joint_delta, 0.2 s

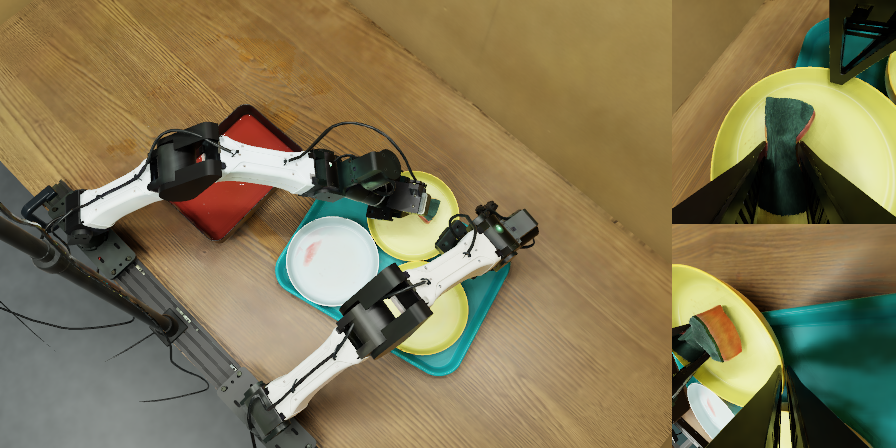R joints -10 140 114 -64 -24 -14, 480 -269 31, 9 40 -91, 11 -91 -39, 3. L joints -39 143 106 -7 3 23, 492 -159 44, 52 -51 -68, -83 -51 -25, 33. Camera 67 -370 1301, 22 22 -95, 70 -71 0

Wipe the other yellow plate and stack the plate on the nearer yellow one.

R502502511498501492497 L520532545475516517467
